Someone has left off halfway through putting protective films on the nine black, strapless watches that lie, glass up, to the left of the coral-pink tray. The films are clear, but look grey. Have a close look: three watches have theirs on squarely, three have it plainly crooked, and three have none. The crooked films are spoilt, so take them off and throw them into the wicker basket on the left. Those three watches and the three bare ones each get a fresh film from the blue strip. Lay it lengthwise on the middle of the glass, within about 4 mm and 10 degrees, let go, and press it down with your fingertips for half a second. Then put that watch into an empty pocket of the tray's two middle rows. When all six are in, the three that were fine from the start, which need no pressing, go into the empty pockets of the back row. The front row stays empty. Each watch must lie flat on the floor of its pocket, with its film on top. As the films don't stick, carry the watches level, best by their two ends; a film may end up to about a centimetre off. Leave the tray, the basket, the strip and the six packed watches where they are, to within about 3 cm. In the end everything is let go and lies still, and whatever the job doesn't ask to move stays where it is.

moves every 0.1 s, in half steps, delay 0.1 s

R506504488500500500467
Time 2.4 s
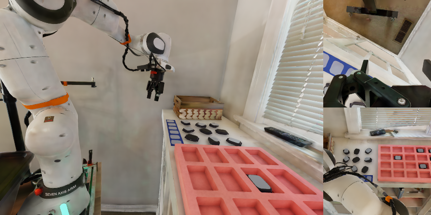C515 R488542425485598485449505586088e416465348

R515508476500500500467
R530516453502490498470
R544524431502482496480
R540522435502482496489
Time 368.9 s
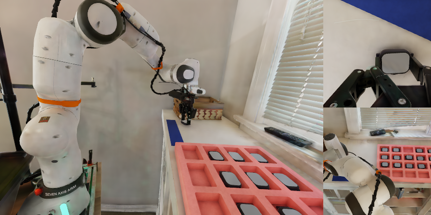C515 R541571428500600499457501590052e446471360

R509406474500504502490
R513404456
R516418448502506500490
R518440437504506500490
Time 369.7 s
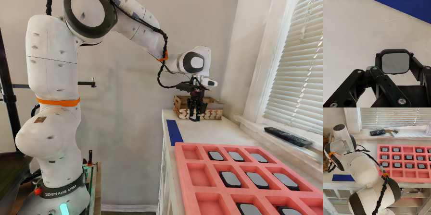C515 R549559409500600498462502593052e443470355

R508478440504506502490
R512476428504506500490
R508476442504506500490
R508474440504506500490
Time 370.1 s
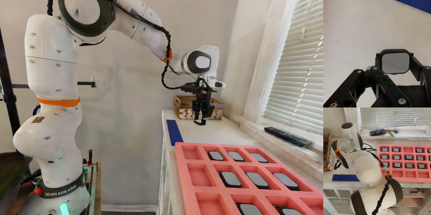C515 R553559398500600498465502594052e444470353

R510476440504506500490
R514476430504506500490
R510476446504506500490
R512476444504506500490
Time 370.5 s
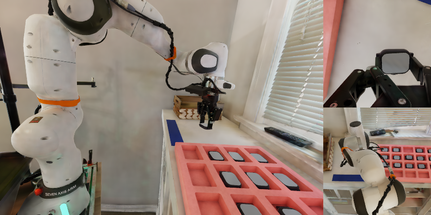C515 R557559386499600498468502595052e444469351

R514476442504506500490
R518476433504506500490
R516476448504506500490
R520476447506506500490
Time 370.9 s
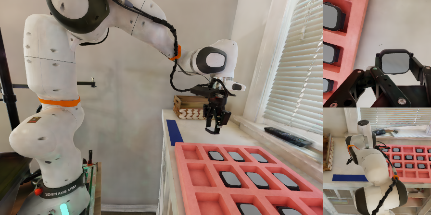C515 R559559376499600498470502595052e444469350

R524476445506506500490
R530476435504506498490
R528476451504506498490
R534478451504506498490
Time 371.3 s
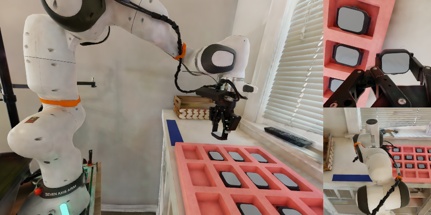C515 R562559362499600498474502596052e445469348

R538480447504506500490
R544480437504506500490
R540480451504506500490
R540480449504506500490
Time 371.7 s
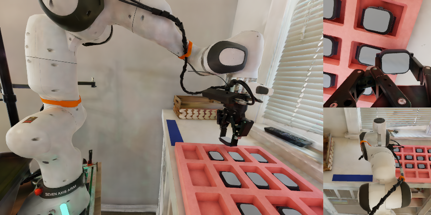C515 R565559353500600498476502597052e446470346

R542480447504506500490
R544478437504506500490
R538478451504506500490
R540480449504506500490
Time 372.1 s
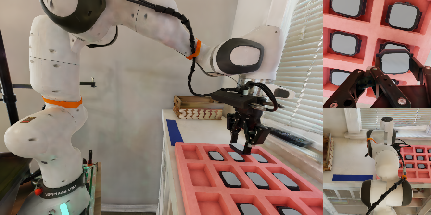C515 R570559340500600499480501598052e450471344

R542480447502506502490
R546478437502506502490
R542478451
R544480447504504500490
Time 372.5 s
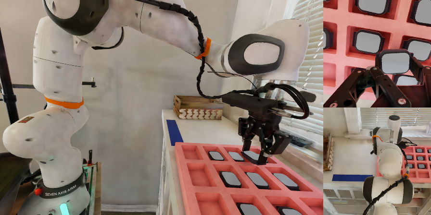C515 R574559329500600498483502598052e455473342

R546480445504506500490
R548480435504506500490
R542480451
R544480447502506500490
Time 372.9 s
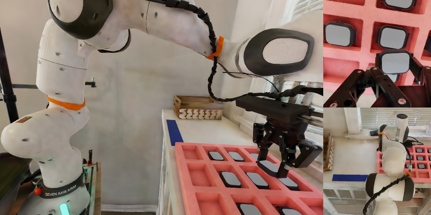C515 R578559318500600499486501599052e460476340

R548480445
R550478436502506500490
R546478451
R546482453502506500490
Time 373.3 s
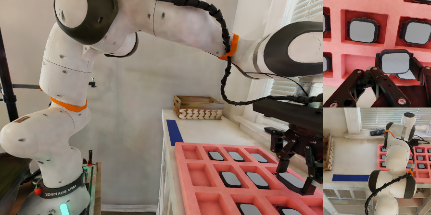C515 R581559308499600499488501599052e464479338

R543486463502506500490
R541486467
R537484479502504500490
R532488487502504500490
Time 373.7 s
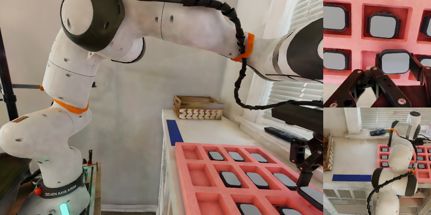C515 R585560298499600499492501600052e469483335

R530490493502506498490
R526492497
R524490499502506500490
R524492503500506498490
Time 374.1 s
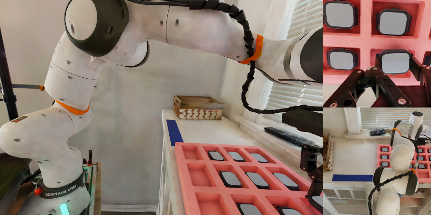C515 R586561295499600500494500600052e472485333

R524494505500508498490
R522494509500508498490
R522492513502510498490
R522490515500510498490
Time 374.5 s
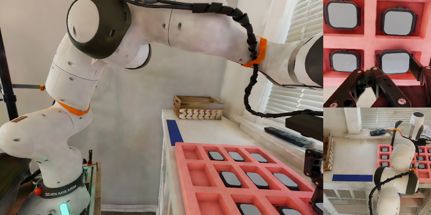C515 R586563294498600500495500600052e473486333

R522490515500510498490
R522490515500508498490
R522490515500506498490
R522490515500506498490
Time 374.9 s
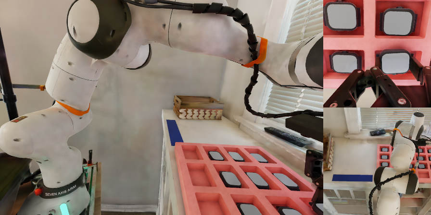C515 R586563293498600500497500600052e473486333

R522490515500506498490
R522490515
R520490515
R512488512
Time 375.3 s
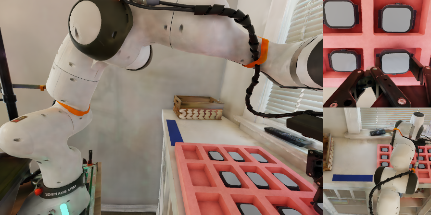C515 R588563294499600500499500600052e474487333

R504488508
R498492504
R496496500
R496500498
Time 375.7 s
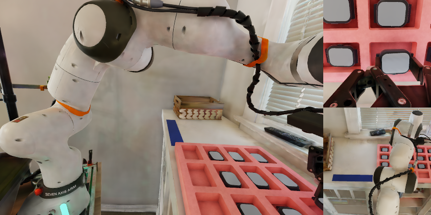C515 R589562295499600500500500600052e475488333

R496502500
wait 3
R500506500
R500510500
R500514500
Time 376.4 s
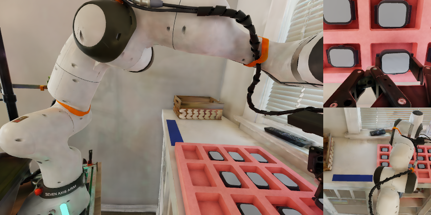C515 R589562295499600500500500600052e475488333

R500518500
R500516498
R500516500
R500518500
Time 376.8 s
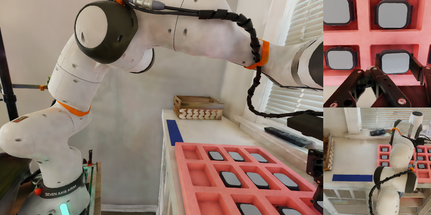C515 R589564295498600500500500600052e476489333

R502516500
R502516498
R502518498
R504516500
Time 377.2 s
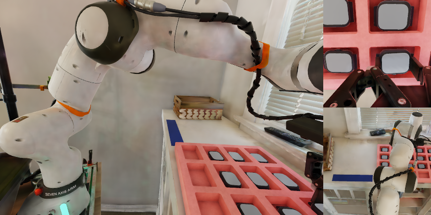C515 R589566295497600500500500600052e476489333

R504514500500498494490
R504510500500498494490
R504506500
R502504500500498494514
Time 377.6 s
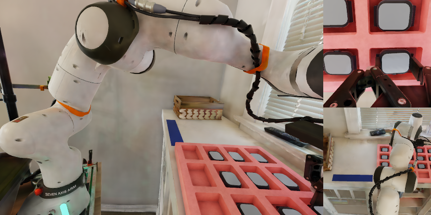C515 R589567295497600500501500600052e476489333

hold
hold
R496498502500498498496
R496498500
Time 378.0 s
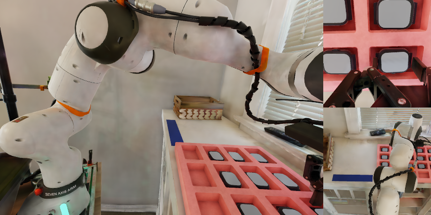C515 R590568295499600500501500600059e476489333

R496498500
R496498500
R496498502
hold
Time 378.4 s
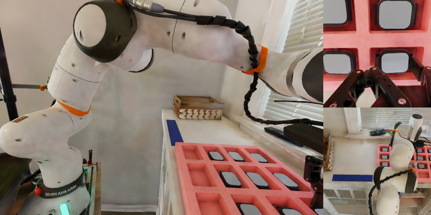C515 R589568295500600500500500600054e475488333

hold
hold
hold
hold
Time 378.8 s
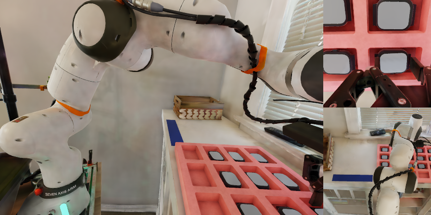C515 R589568296500600501500499600054e475488334

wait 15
R500492500
R500484500
R500470500
R500456500
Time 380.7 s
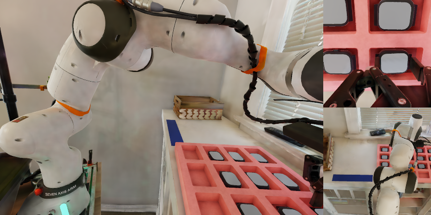C515 R589567295500600500499500600054e475487333

R498442500
R496434500
R490432500500500500534
R484432499500500500534
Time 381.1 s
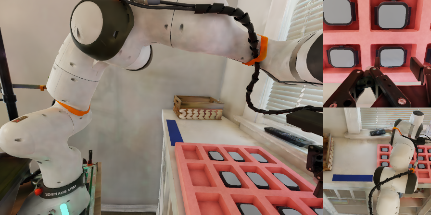C515 R588560295500600500499500600055e474487333

R476436499500500502531
R472438501500500502522
R472448501500500502513
R476458501500500500505
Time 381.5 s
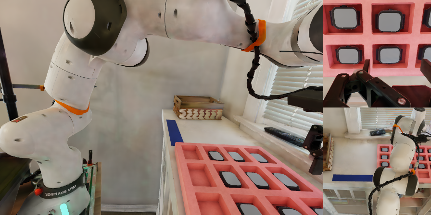C515 R585550295500600500499500600088e471484333

R484474501
R488488502
R492498502
R492502502
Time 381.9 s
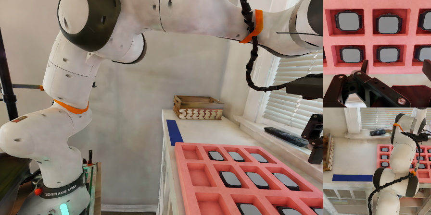C515 R584546295500600500500500600088e469483334

R492502502
R492502502
R494500502
R494500502
R496498502
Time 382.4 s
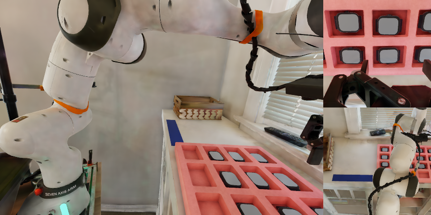C515 R583547295500600500500500600088e469483334

hold
hold
hold
hold
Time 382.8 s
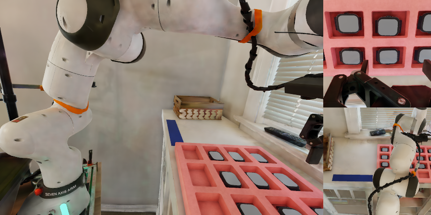C515 R583546295500600500500500600088e468482334

hold
hold
hold
hold
hold
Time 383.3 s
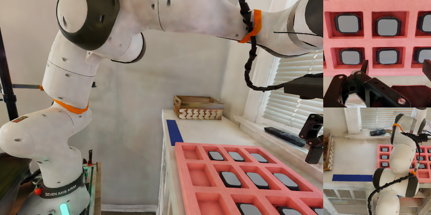C515 R583546295500600500500500600088e468482334

hold
hold
hold
hold
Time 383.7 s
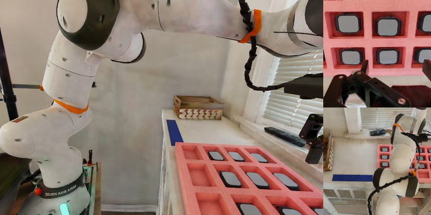C515 R583546295500600500500500600088e468482334

hold
hold
hold
hold
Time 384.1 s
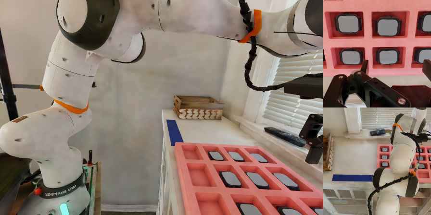C515 R583546295500600500500500600088e468482334

done
